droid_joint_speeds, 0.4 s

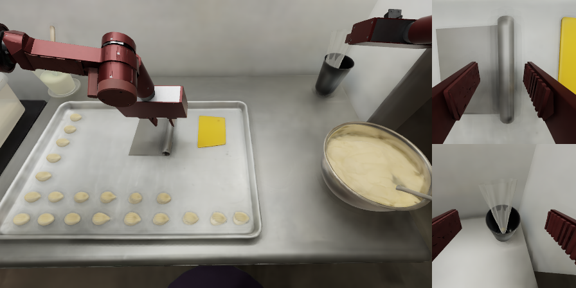R joints 49 45 -23 -99 58 60 72, 733 -405 245, 84 -10 -54, -12 -99 0, 88. L joints -43 69 25 -106 -91 66 -82, 591 157 69, 31 -1 -95, -1 -100 0, 44. Base. Head 0 54. Camera 182 1 534, 58 0 -82, 1 -100 0

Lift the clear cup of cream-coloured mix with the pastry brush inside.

[0.00, 0.00, 0.00, 0.00, 0.00, 0.00, 0.00, 0.05, -0.28, -0.42, -0.20, -0.04, -0.18, 0.14, 0.53, 0.52, 0.000, 0.000, 0.000, 0.00, 0.00]
